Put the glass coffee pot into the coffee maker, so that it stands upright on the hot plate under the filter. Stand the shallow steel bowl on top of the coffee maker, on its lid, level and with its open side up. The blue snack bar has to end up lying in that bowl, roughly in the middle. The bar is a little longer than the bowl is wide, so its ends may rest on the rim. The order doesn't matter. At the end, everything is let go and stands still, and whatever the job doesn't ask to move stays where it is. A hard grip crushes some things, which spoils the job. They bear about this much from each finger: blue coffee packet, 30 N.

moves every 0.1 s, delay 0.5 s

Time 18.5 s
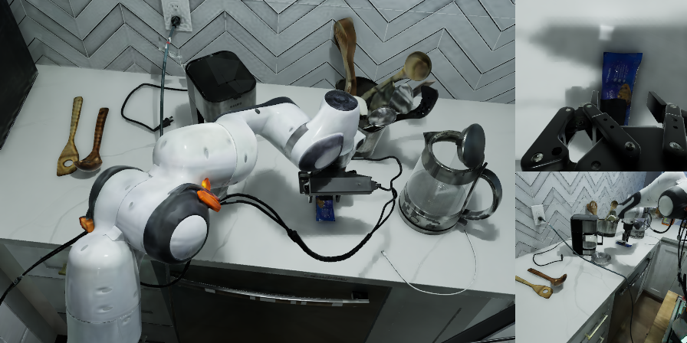C553 R545768429500600498400500498066e459666353

R501504506
R501503502
R501500500
hold
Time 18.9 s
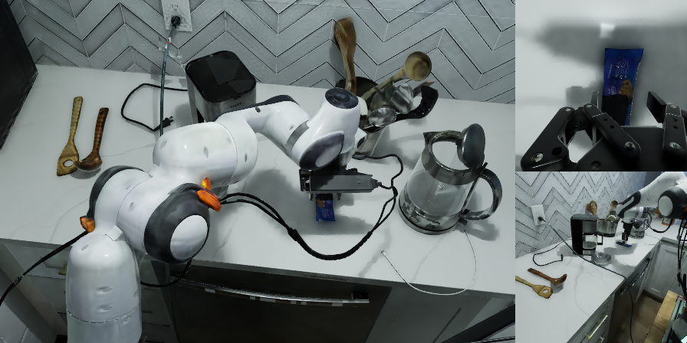C553 R545767431501600499400501500066e460667353

R499497499
R499498499
R498499499
R498499499
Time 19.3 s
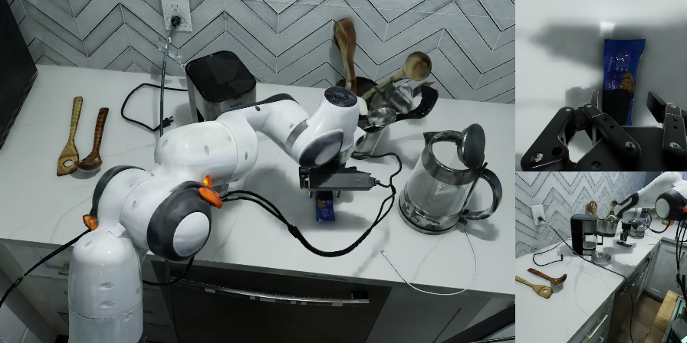C553 R546769432501600499400501501066e460668355

R498499499
R498499499
R498499499
R498499499
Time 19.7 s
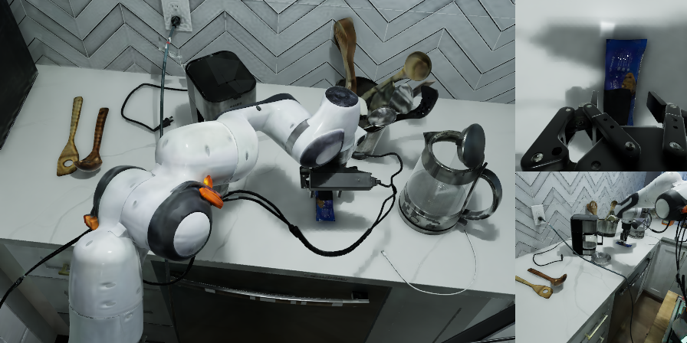C553 R546768432501600499400501501066e460668355

R498499499
R498499499
R498499499
R499499499
R499500498
R499501498
R499501498
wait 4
R501505500
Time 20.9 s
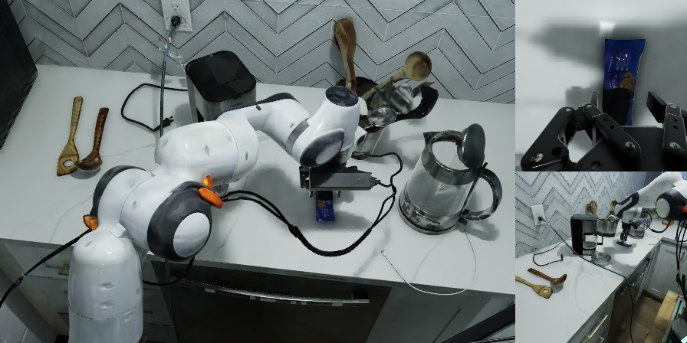C553 R546768432500600499400500501066e460668355

R501509500501500500500
R501514500
R503516502
R504514503
R506513504
R507512504
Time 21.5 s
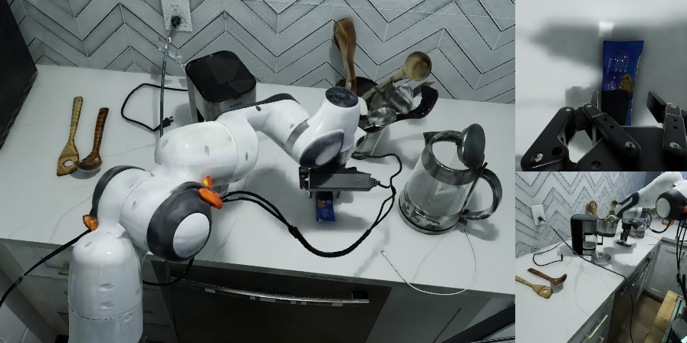C553 R545769432500600499400500501066e460668354

R508512505
R508513505
R508513505
R509514505
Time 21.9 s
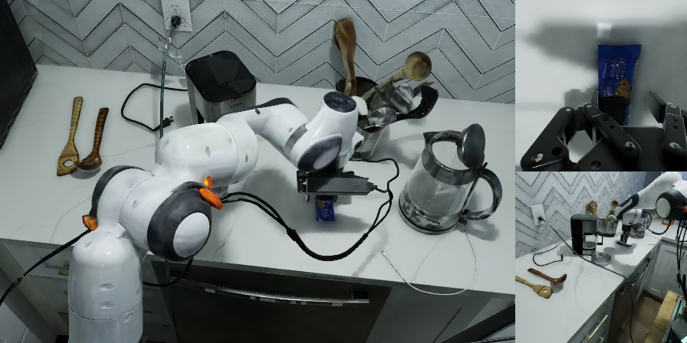C553 R544772431499600499400499502066e460668355

R509513505
R509512505
R509510505501499499479
R509509505501499499479
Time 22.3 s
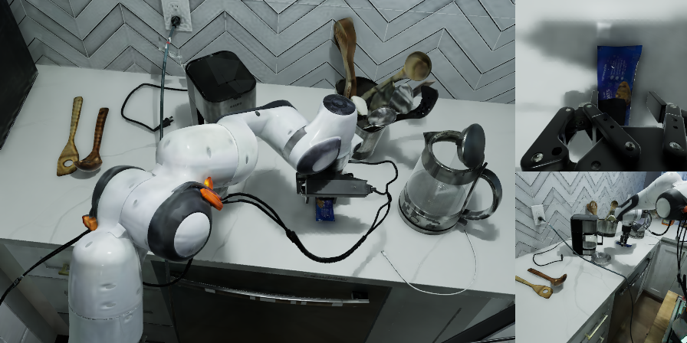C553 R543773431499600499400499502066e460668355

R508510504501499499482
R505511504500499499492
R503513504
R503513504
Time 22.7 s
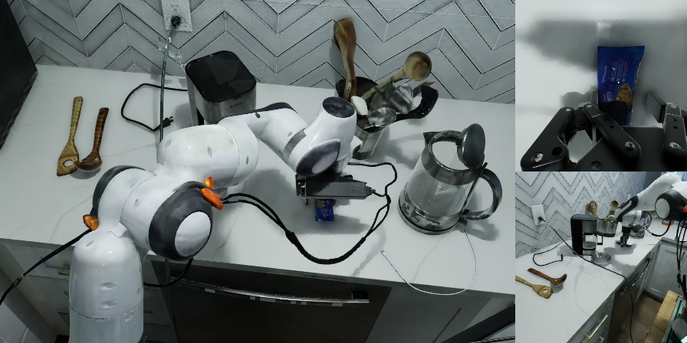C553 R544774431499600499400499502062e460668355

R503513504
R503513504
R503513504
R503513504
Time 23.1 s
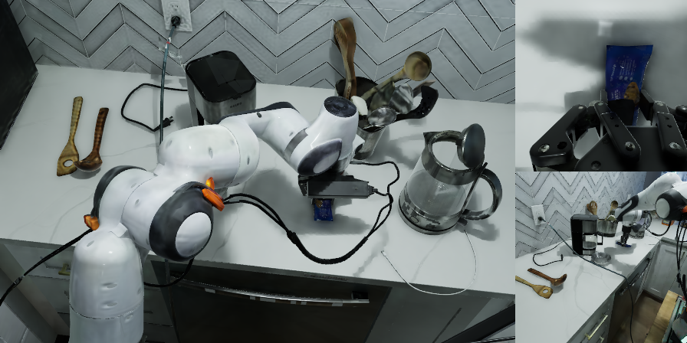C553 R545774431500600500400500502045e460668354

R503513504
R503513504
R503513504
R503513504
R503513504
R503513504
R503513504
R503513504
R503513504
R503506504
R503499503
R496481502500501500500
R489463500500503500500
R466455494500510500500
R447452487499516499500
R427464479499521499500
R415476474499523500500
R411485471499524500500
R413489471500525500500
R416491472502526499500
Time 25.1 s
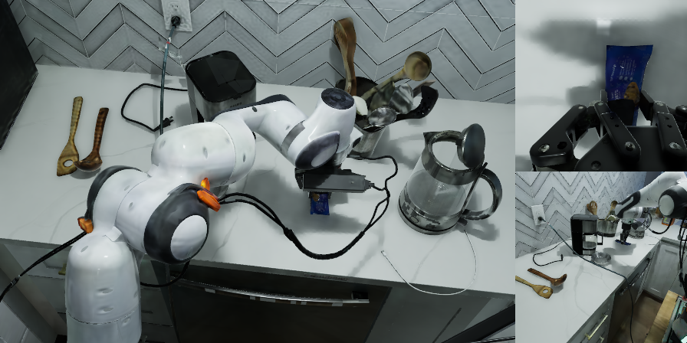C553 R539764432500600501400500509045e457663349

R418490474503527499500
R417493483503529499500
R417495492503530499500
R425504514503532498500
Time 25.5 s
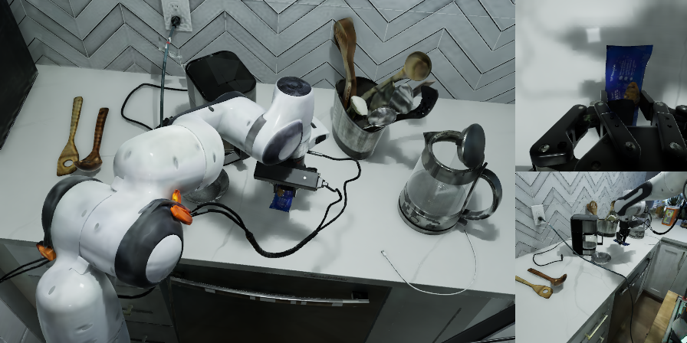C553 R513758426499600498405500531045e450653333

R434514532502534497500
R455522547501532497500
R471529557500529497500
R489527554500522498500
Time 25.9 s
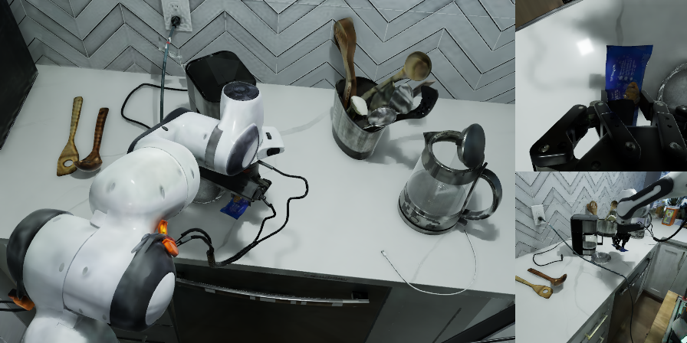C553 R487756420498600498417500556045e449647319

R500523549499516498500
R506515536499510498500
R508508526500507498500
R507504519500504499500
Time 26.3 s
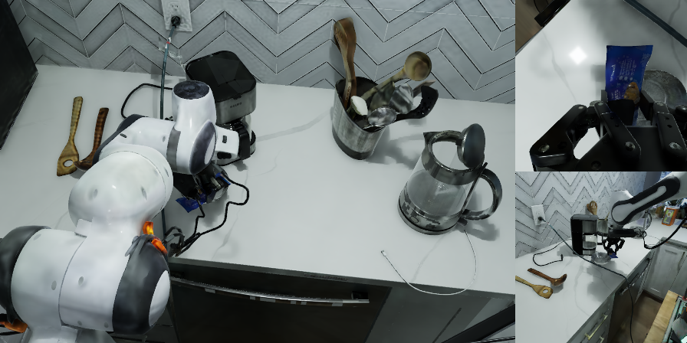C553 R466758427498600500437498578045e446647318

R506501514501503499500
R505501512
R505501511
R505502510
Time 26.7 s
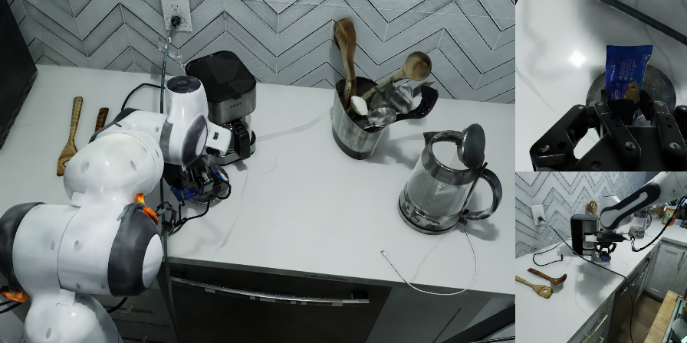C553 R465764436499600499446500584045e443650328

R505503507
R504503505
R502502502
hold
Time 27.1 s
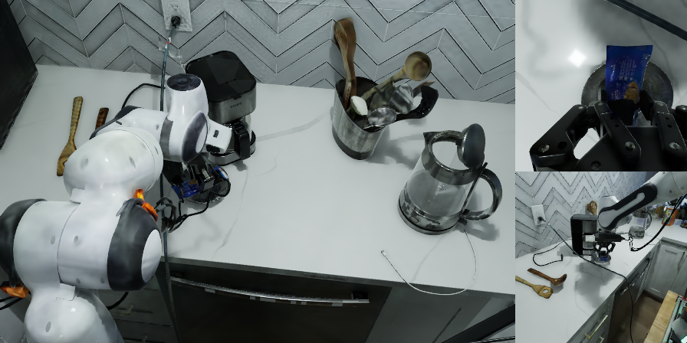C553 R465763438499600500447500585045e442650330

hold
R498498499
R498498499
R498499498
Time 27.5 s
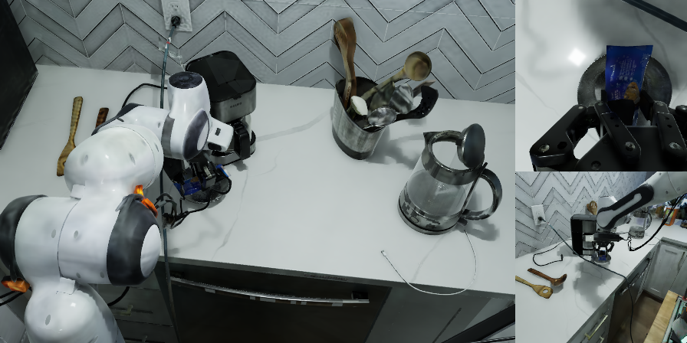C553 R467764440500600500449500586045e442651332

R498499498
R499499498
R499499498
R499499498
R499499498
R499499498
R499499498
R499500498
R500500497
R500501498
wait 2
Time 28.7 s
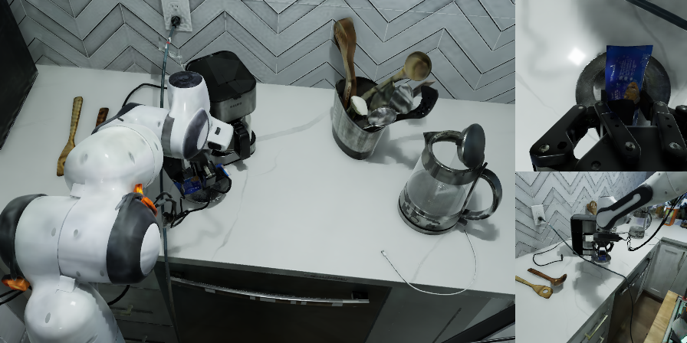C553 R466764440500600500449500586045e442651332

hold
hold
R501501504
R501502506
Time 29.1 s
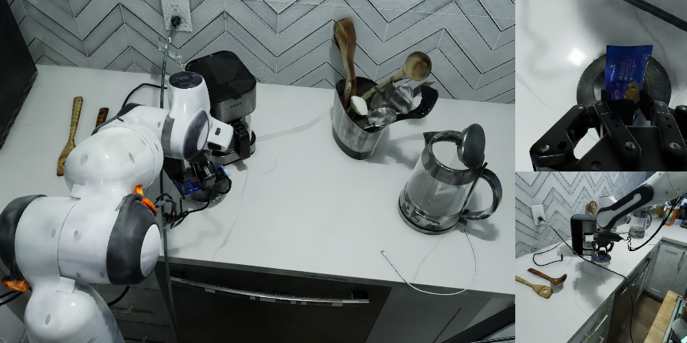C553 R466764440500600500449500586045e442651332

R501502506
R501505506
R501508506
R501509506
R501511505
R501510505
R501509504
R501507504
R501506504
R501506505499500500513
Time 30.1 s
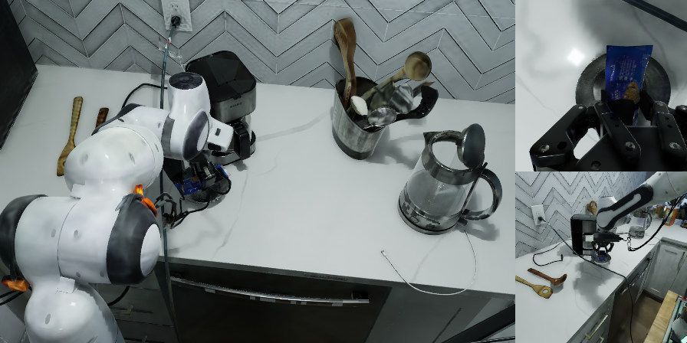C553 R466765440500600501449499586045e442651332

R501506505499500500513
R501505505499500500510
R502503505
R502501505
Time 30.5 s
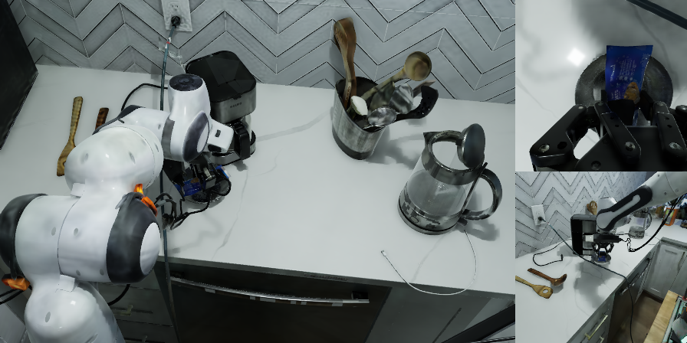C553 R466766440500600501449499586045e442651333

R502500503
R501499501
hold
R501499498
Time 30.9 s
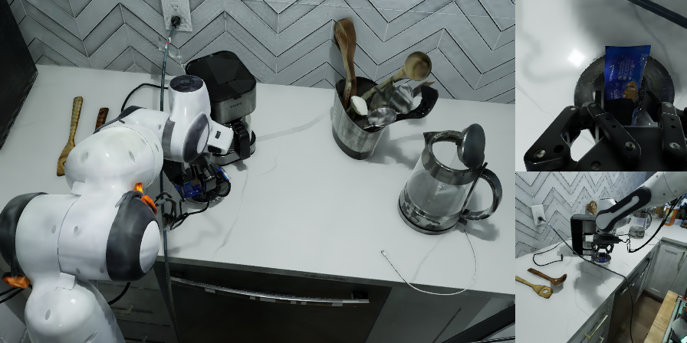C553 R466767440500600500450500586058e441652334

R501499498
R500499498
R499499498
R499499498
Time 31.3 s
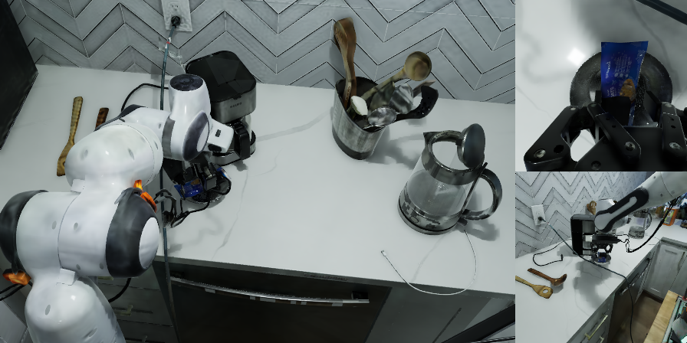C553 R466768442500600500449500586058e441652335

R498499498
R499499498
R499499498
R499499498
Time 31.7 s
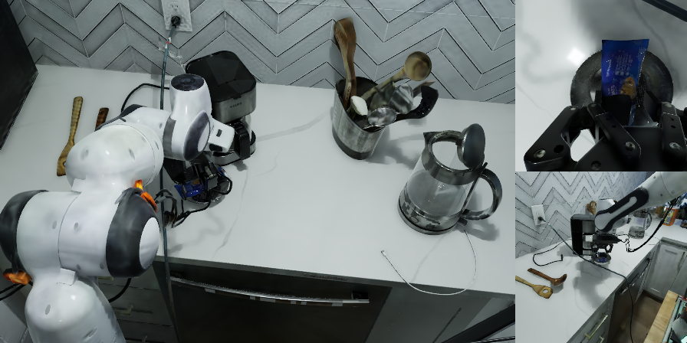C553 R467767442500600500449500586058e441652335

R500499499
hold
hold
R500492498502500501500
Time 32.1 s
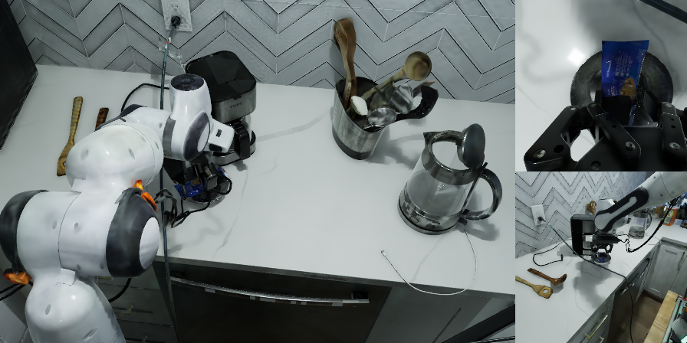C553 R467768441500600500449500586058e441652335

R501486497503500502500
R507482488512500507500
R512481478520499512500
R518488467529500516468
R522494456534500519468
R520499452535500519472
R517503451534500517481
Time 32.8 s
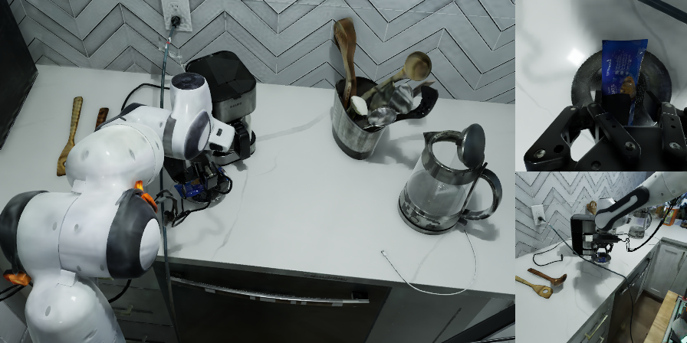C553 R467765442498600502449498586058e442651332

R511503461527501512491
R506504470520501508500
R499503482511501504500
R497504491506500501500
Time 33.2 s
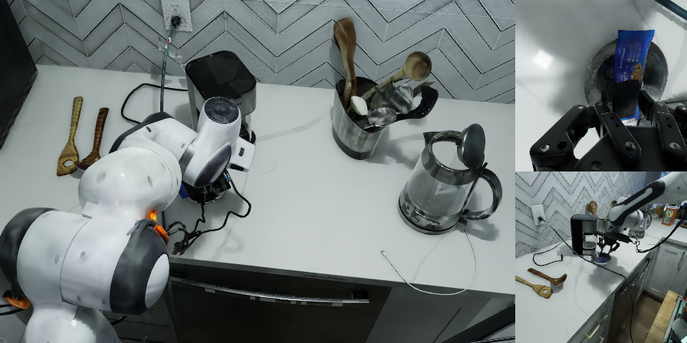C553 R474762435479593530453463580036e448648319

R498505495
R499506497
R501507496500502497500
R503507495500502497500
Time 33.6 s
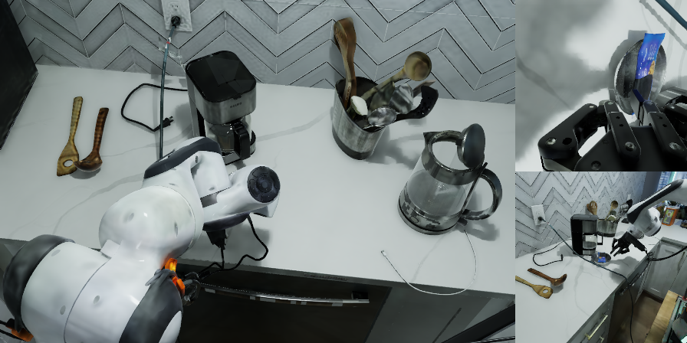C553 R478762426467579551460439569026e453646307

R502506495
R501503496
R501500498
hold
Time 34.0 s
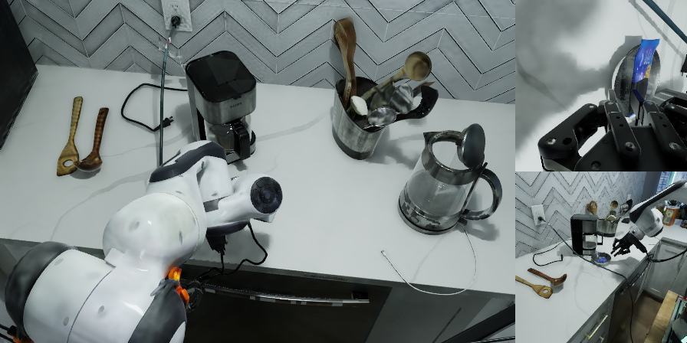C553 R477761426466578553460438567026e454647305

hold
hold
hold
hold
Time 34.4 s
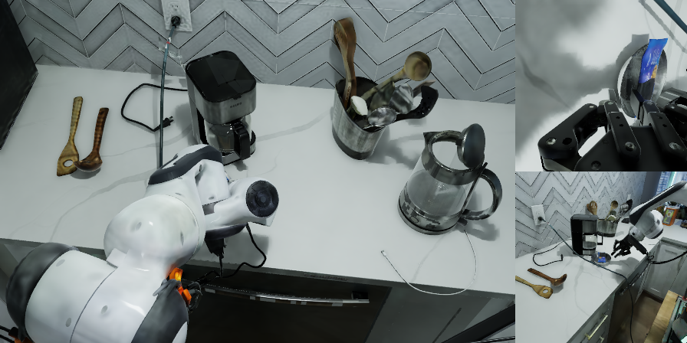C553 R477763425469579553460439568026e454647305

hold
R498506503
R496510506
R497511507
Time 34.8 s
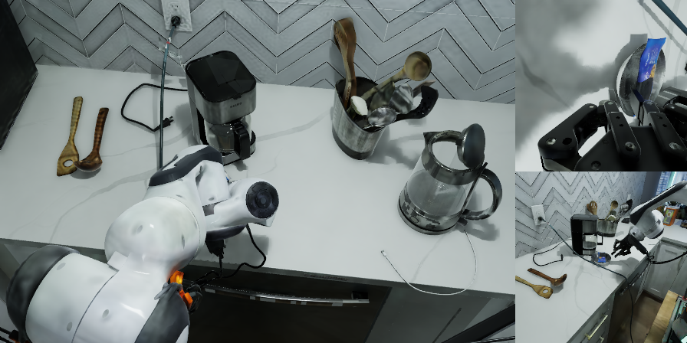C553 R477763425469578553460438567026e455647304

R498513508
R500514509
R501513510
R502511511
R502510512
R503510512
R503508511
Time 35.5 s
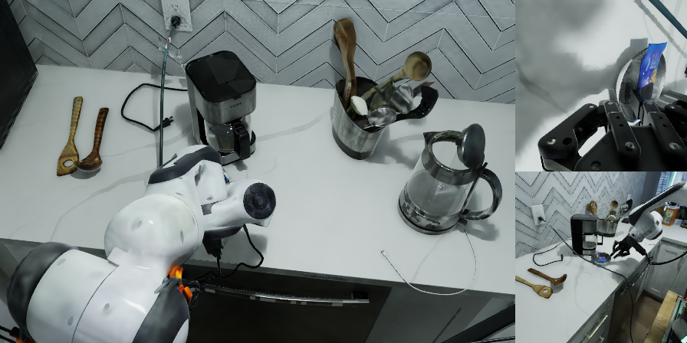C553 R475765425468578553460438567026e454647306

R504507510
R504506509
R504504509
R504503508499501500474
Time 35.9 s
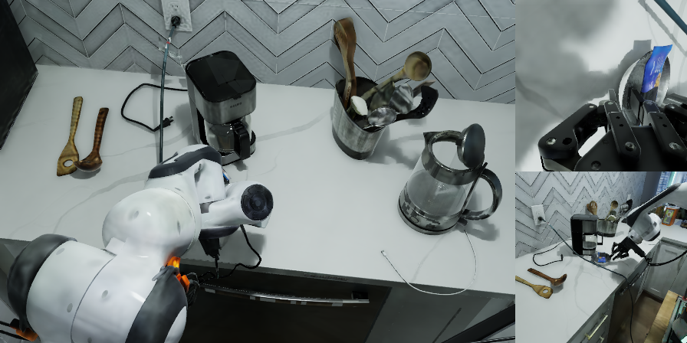C553 R474767426468578553460438567026e453647309

R504502508499501500474
R503502507499501500478
R503503507499501500487
R502504505499501500494
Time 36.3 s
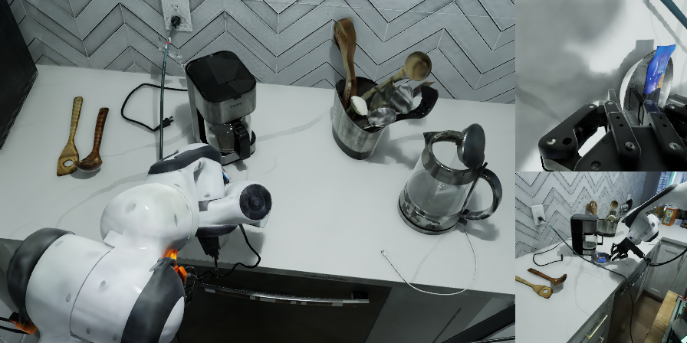C553 R474769427468579553459438567026e453647311

R501505503499500501494
R500504501499500500494
R500504499
R499503498
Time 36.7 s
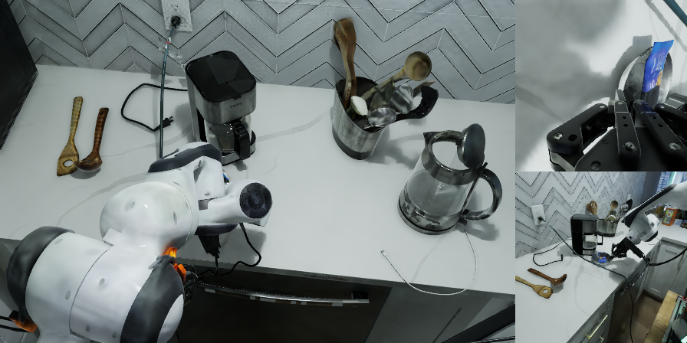C553 R474768428469579553459438567006e452647313

R499503497
R499503497
R499503497
R499503497
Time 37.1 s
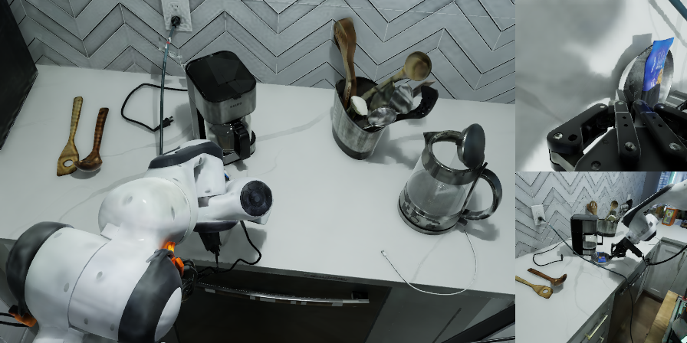C553 R475768430469579553460438568006e451647314

R499503497
R499503497
R499503497
R499503497
R499503497
R499503497
R499498496
R498494494
R496480491
R495466488
R492445488
R489425489503501502495
R487409493505501503495
R485401495506501503495
R486399495505501502495
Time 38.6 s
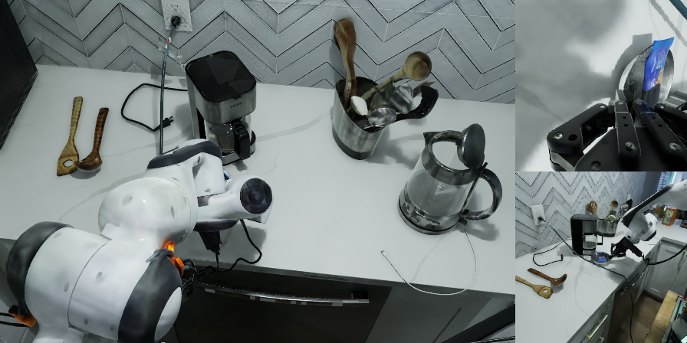C553 R475768429469581551458441569006e452647311

R487400497504501502495
R488403498503502501495
R490405499502502500495
R493407500
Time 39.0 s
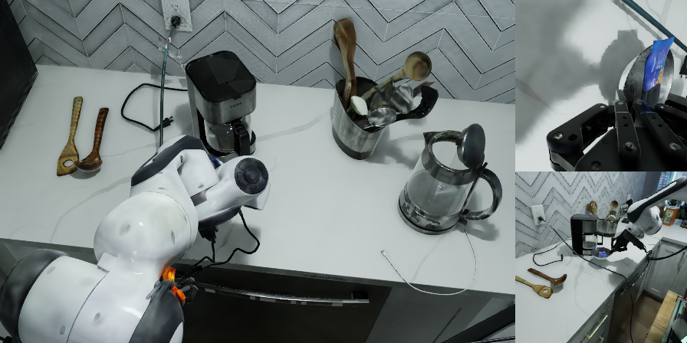C553 R472751429469581550458441569006e453647300

R495407500
R505411505
R515415510502502498495
R532446523501502498495
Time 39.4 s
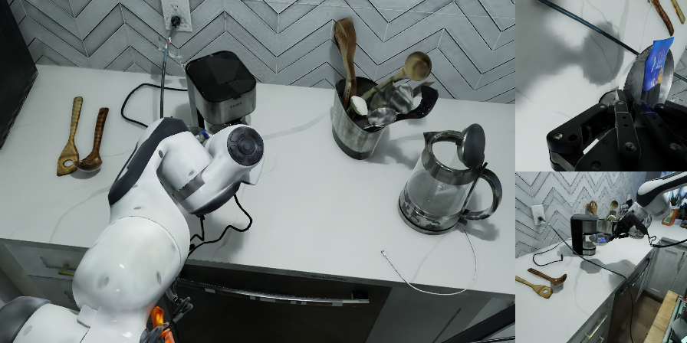C553 R467726430466579552460438568006e451647287

R546475535500503498495
R549496551499503498495
R544504566
R534501576
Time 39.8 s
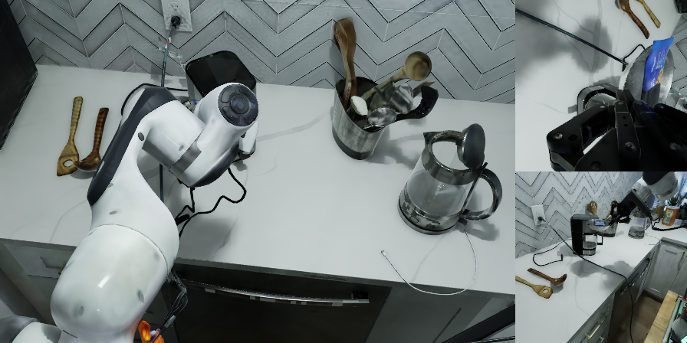C553 R465703432465578553460437566006e449647286

R528495580
R523490573
R521486565
R517483548
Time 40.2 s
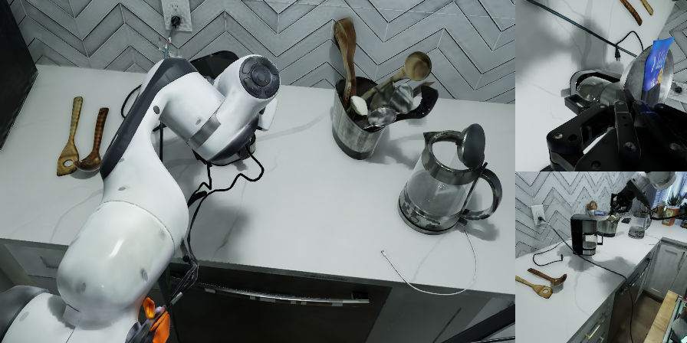C553 R477701442467578553461438568006e450647298

R514482533
R512482518
R510482508
R508482501
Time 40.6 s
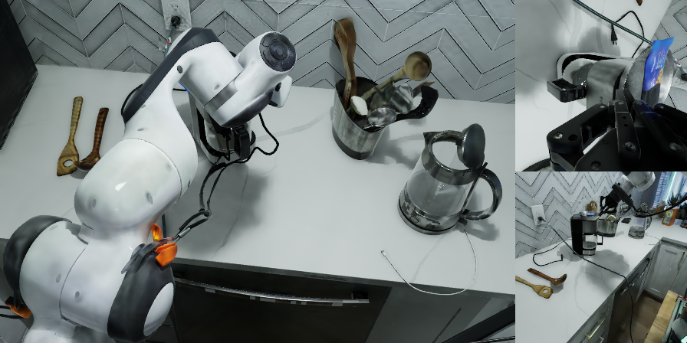C553 R483705463468579552461438568006e449648320

R507482498
R506482497
R506482497
R505484497
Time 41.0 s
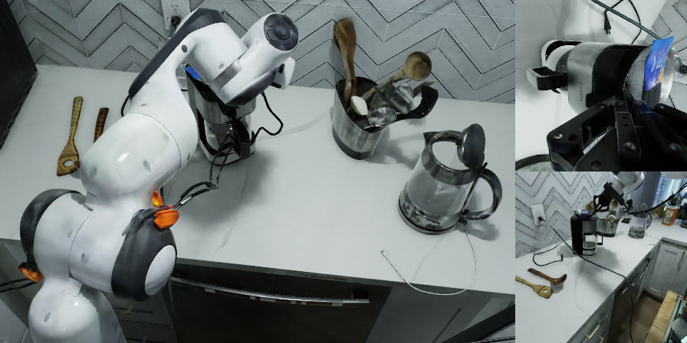C553 R485705471468579552460439568006e448651331

R502487498
R499492498
R497496498
R496499498
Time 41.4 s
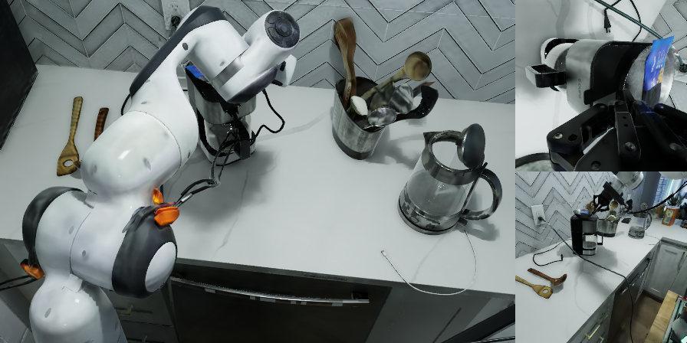C553 R486704472469579552460439568006e448651332

R497500498
R498501498
R499501498
R499502498
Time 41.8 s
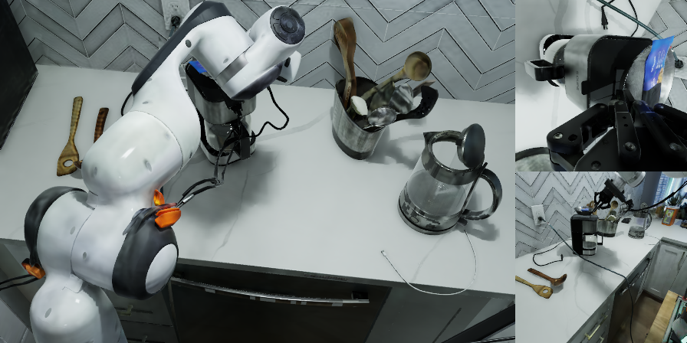C553 R488701471469579553460438568006e449651332

R499502498
R500501498
R500501499
hold
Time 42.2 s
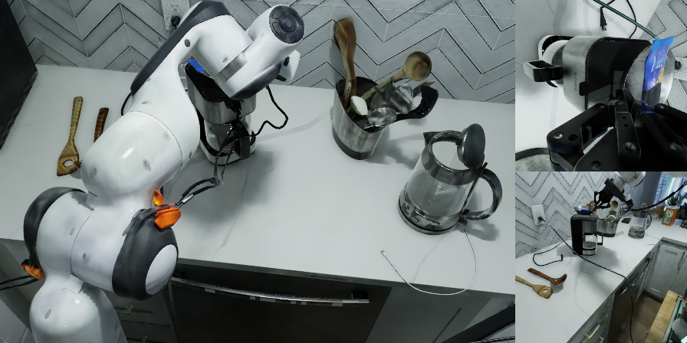C553 R487700471468578553460438567006e449651331

hold
hold
hold
hold
R503504501
